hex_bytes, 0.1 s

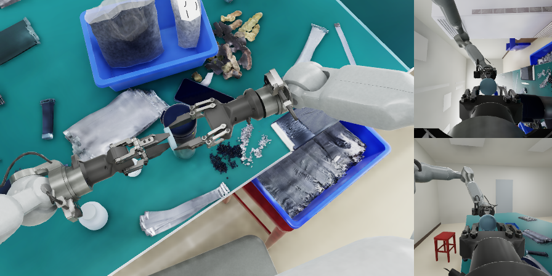R -67 762 317, -91 3 -41, -41 1 91, 49. L -84 762 309, 91 -2 41, 2 100 0, 49. Camera 1064, 0 92 38, 100 0 0

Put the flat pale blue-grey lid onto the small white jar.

800800800800800800EE78008008007FA8077F9F08
